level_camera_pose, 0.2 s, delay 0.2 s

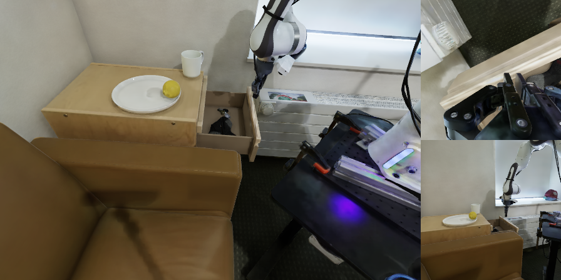R 232 485 788, -2 100 1, -52 0 -86, 13. Camera 662, 4 70 71, 100 -6 0
R558621447498600501448500414013

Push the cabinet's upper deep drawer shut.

R567628440493600500484499401000
